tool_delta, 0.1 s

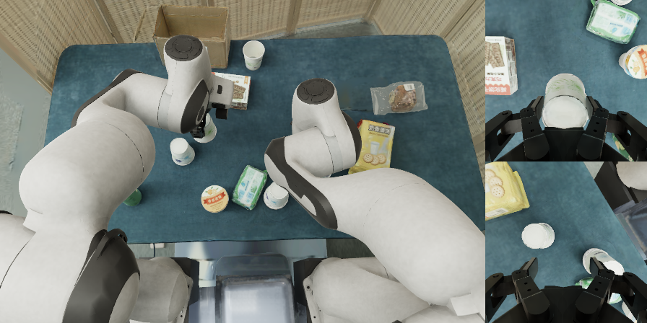R 179 894 292, 14 98 -11, -53 -2 -85, 73. L -110 871 400, 0 100 0, -11 0 -99, 58. Camera 1063, 0 95 31, 100 0 0

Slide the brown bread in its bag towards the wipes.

R515466501500498494501 L533520498500500500500
